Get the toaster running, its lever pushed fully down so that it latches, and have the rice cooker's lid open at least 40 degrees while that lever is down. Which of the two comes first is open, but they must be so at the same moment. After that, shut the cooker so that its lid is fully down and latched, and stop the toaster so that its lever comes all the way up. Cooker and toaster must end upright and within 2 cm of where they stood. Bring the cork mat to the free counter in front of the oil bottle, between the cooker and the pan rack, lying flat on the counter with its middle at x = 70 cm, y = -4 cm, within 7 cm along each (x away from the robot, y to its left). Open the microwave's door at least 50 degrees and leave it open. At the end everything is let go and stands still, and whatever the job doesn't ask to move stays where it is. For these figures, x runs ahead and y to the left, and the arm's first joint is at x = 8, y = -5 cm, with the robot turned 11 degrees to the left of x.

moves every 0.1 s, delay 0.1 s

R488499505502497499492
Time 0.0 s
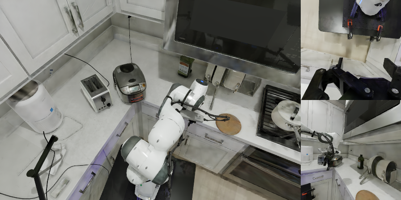C552 R551756398480597483403484520087e498674311

R476499509505495499492
R462498514508492498481
R453498517510491498488
R450498517512491497490
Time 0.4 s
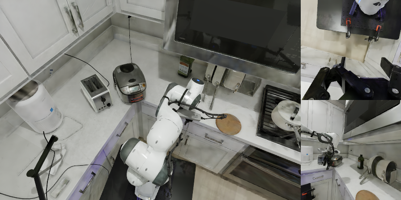C552 R546755400482597484402484515073e497674309

R449498517512491497486
R449499517513492497487
R449499517513492498487
R462500512510495498500
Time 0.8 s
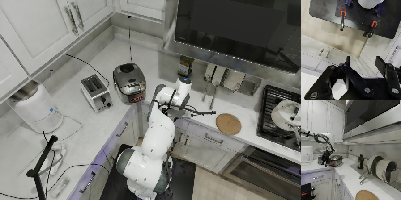C552 R532754406485599491401486502056e495678302

R463500512509495498487
R461500514510495499487
R454499517511494499490
R464500513509496499500
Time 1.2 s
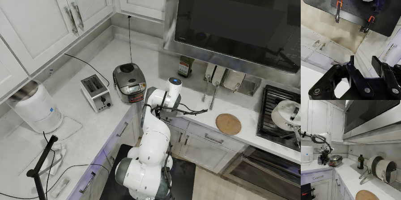C552 R521754410488599498401488492042e495681296

R463499513509496499489
R461499514509495499488
R454499517510494499490
R464499513508496499500
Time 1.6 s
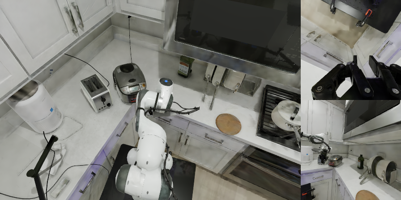C552 R510753414489599505402490484030e495684292

R463499513508496499490
R461499514509495500490
R455499516510494500492
R464500512508496500500
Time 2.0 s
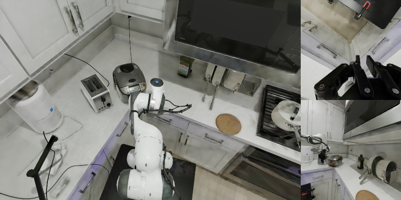C552 R499753418490599511403493477019e497685290

R463499512508496501493
R461499514508496501493
R455498516509495501494
R465499512507496501500
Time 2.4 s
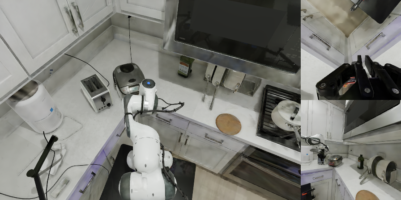C552 R488752422490598517405495470012e499685290

R463500513506496501494
R461500516506496502494
R455500519507495502494
R464501515505497502500
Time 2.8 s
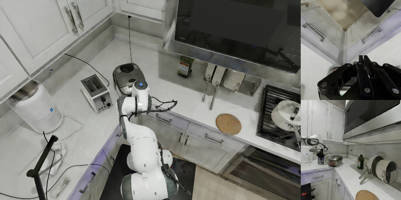C552 R478752425488597523407498464006e501685290

R462500515505497502500
R459499517505496503500
R453497519506495503490
R462497516505497503495
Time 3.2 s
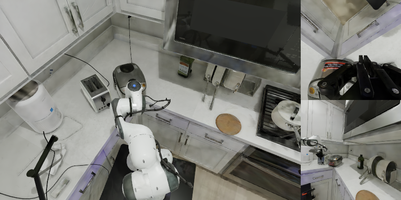C552 R468752429486595528409499458005e502683293

R460496517504497503500
R457495519505496503500
R451495521505495504500
R460496517503497503500
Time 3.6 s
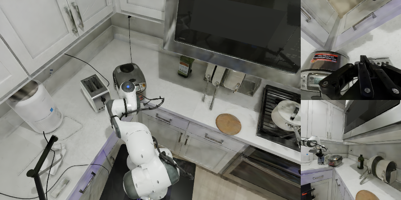C552 R457752433484593532411501453000e502680297

R459497517503497504500
R456496519504497504500
R450495521505496505500
R459496517503497504500
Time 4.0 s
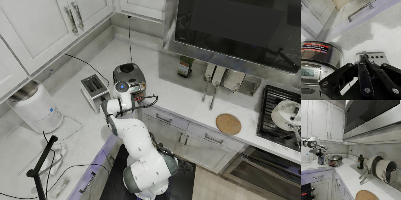C552 R446751437480591536414501449000e502677303

R459496517503497504500
R460496517503497504500
R459495517503497505500
R461496515502497505500
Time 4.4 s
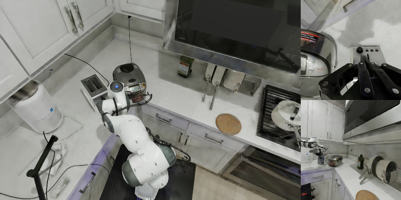C552 R436751441477590538416502446000e500674309

R469496513501498504500
R473497512501499504500
R476496510501499503500
R478496509502499503500
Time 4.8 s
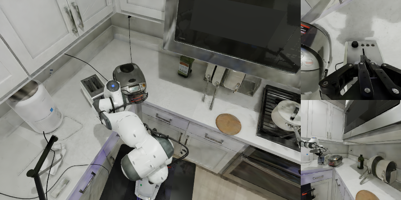C552 R429750444474588539418501443000e499673314

R479496508502500503500
R481496507501500503500
R482496507501500503500
R482496507501500503500
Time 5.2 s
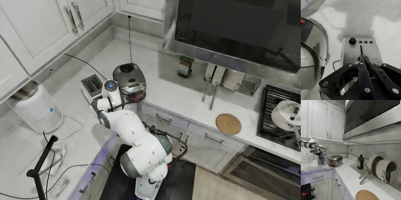C552 R426750445473588540419502442000e498672316

R484496507501500503500
R486497506
R489497505
R491497504
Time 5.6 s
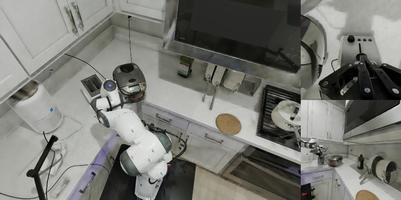C552 R423750446472587540419501441000e498671318

R492497503
R492496503
R493497502
R495498501
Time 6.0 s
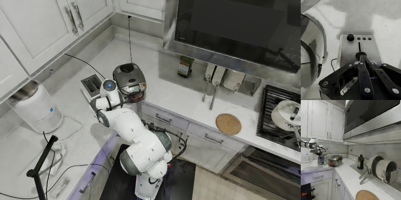C552 R422750446472587541419501441000e497671319

R497499501
hold
hold
hold
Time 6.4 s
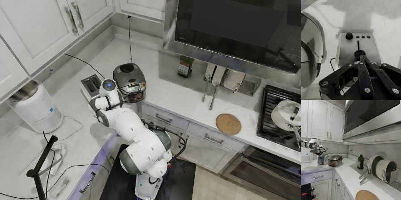C552 R421749447471587541419500442000e497671320

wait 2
R494504507497500498500
R487508515494500495500
R485519518493500495500
R489530519493500494500
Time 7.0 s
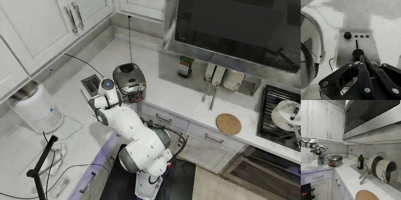C552 R418750448471587539419499442000e496670323

R496539516495500495500
R501542511497500496500
R503542508499500497500
R506544505500500497500
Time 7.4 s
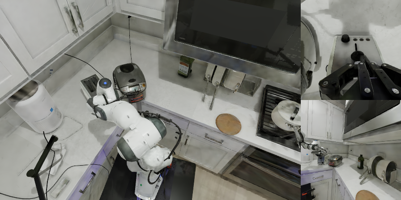C552 R415759451472590534419498441000e493669333

R508544502500500496500
R510542500500500496500
R510536499500500496500
R510532499500500496500
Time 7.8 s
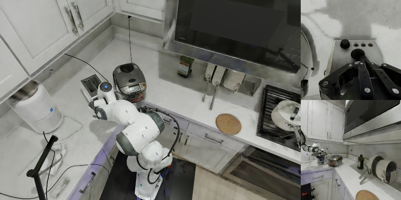C552 R414768452473590534419498441000e492669338

R510530499500500497500
R511529499500500497500
R511530498500500497500
R511530498500500496500
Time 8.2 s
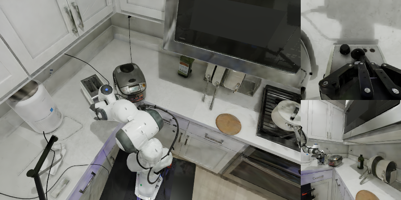C552 R414774452473590535419498442000e491669342

R511525498500500496500
R512524497498500496500
R514511493498500496500
R516498490497500496500
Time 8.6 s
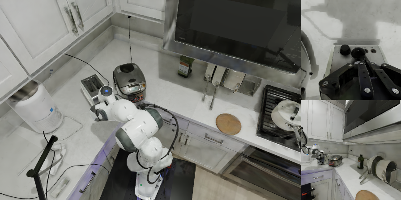C552 R413775453473589536419499442000e491669342

R520475486497500496500
R523453482497500496500
R530435483498500496500
R533425486
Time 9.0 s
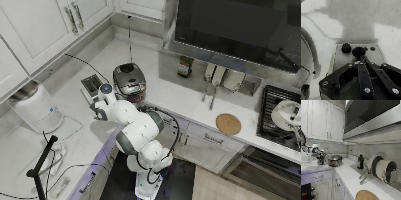C552 R416768452474590535417498444000e492669337

R542426494500501498500
R549432502500502498500
R555441511500504498500
R558447517499504498500
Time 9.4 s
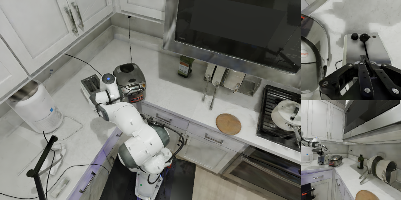C552 R426746452476590537415499447000e496670324

R555459522499504497500
R551468524499504497500
R547475524499503496500
R536484517499502496500
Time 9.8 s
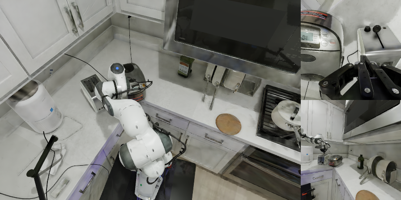C552 R439733459477589539412497453000e497671321

R534490521499502496500
R535493526499502496500
R540495531499503496500
R534496526499501496500
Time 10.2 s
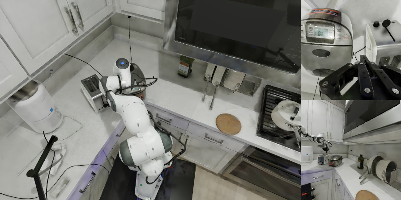C552 R447729465478589541410497457000e497670324

R534500529499501496500
R533502532500502496500
R536503537501503496500
R531503531501502496500
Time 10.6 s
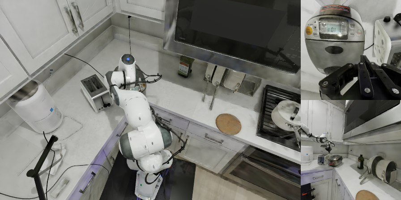C552 R455729474480589542408497461000e497669330

R530506533501502497500
R530509536502502497500
R531510537502502497500
R526519531501501496500
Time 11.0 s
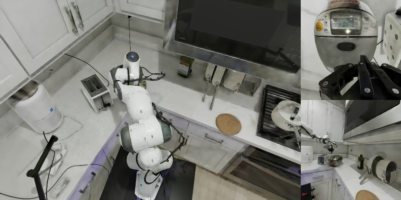C552 R462731483481588543406497466000e497669337

R519526524501499496500
R512529516501498496500
R509528511501498496500
R508524505501498496500
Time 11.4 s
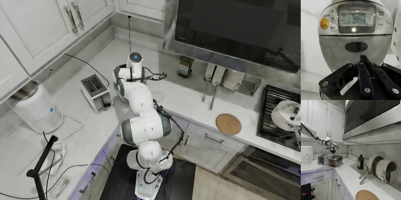C552 R465738490482588544405496468000e497669344

R508521502501498496500
R507518499501497496500
R507517499501497496500
R507517498501497496500
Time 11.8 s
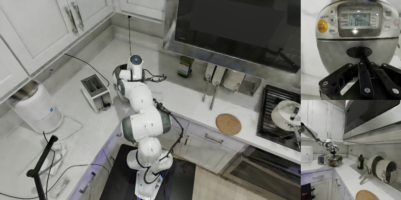C552 R465743492482588544405496468000e497669348

R507521498501497496500
R507522497500497496500
R507523497500497496500
R508510494499497496500
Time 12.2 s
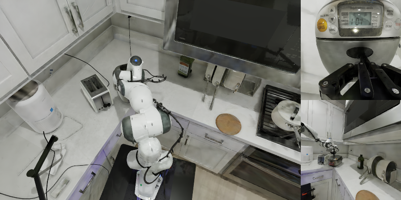C552 R465744493482587545405497468000e497669347

R509498491499497496500
R511484487499497496500
R513471482499497496500
R516464471499497497529
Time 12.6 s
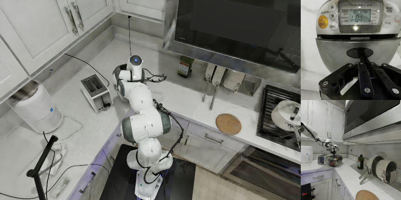C552 R465740493482586547405498468000e497669346

R520459464501498497529
R522454458504498499540
R522451452506498500540
R521459452506497500540
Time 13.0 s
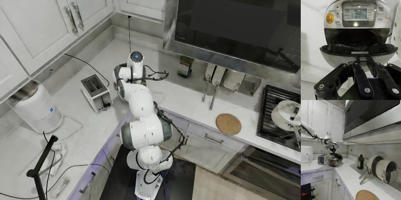C552 R468727487482585550405498468024e498669337

R519468454505497500540
R514483464502497499540
R509496474500497499540
R506504482499497498533
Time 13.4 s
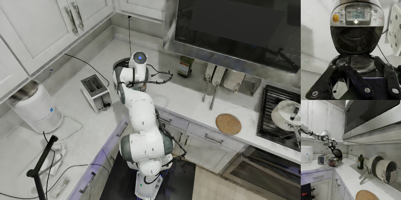C552 R472715479481581555405499468058e498670324

R505508487499497498525
R505507489499497498516
R505505489499497499508
R504503490
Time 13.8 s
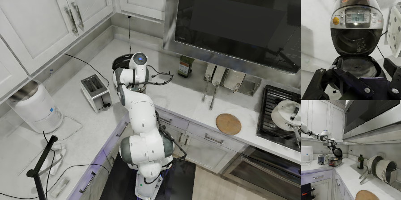C552 R472716477481581555405500468088e498670322

R503501492
R501500494
R500500497
hold
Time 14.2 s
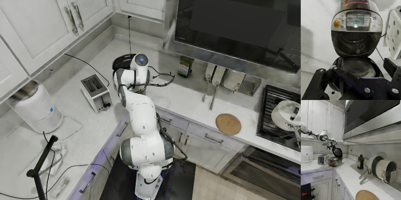C552 R473716475480582554406500466088e499671321

hold
R500500502
R500500502
R500500502
R500500502
R500500502
R500500502
R500500502
R500500502
R500500502
R500499502
R500499502
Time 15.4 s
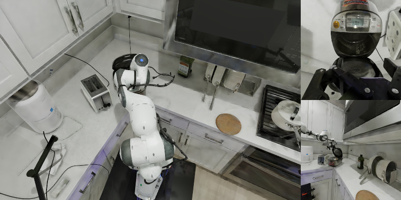C552 R473717474480582554406500466088e499671320

R500498502
R500498502
R496490512
R492483522
R486472538
R481465550498500499500
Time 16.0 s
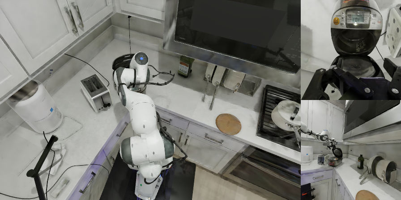C552 R472714477479581555406500465088e499670323

R478461560498501498500
R478458566497502498500
R481466565497503498500
R484474562497503498500
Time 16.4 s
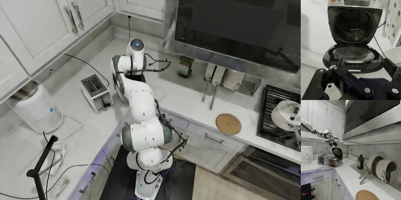C552 R465702491478582554407500463088e498669338

R487480558497504498500
R492486543497504499500
R492494542497504499500
R490500542497504498500
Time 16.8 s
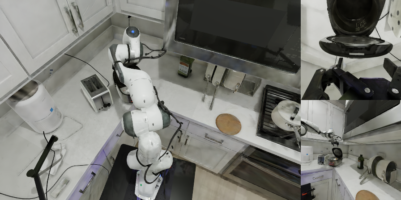C552 R461698505479583552407500463088e497671356

R488504546497504498500
R489503537497503498500
R489511536497503499500
R489518535496503498500
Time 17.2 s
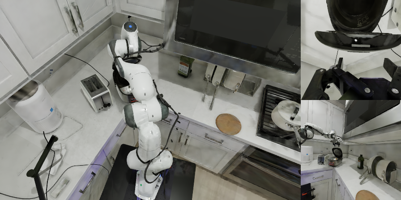C552 R458700516480585549407500463088e497674369

R492514527497504498500
R498515508499504498500
R505514489500504499500
R511516473501504499500
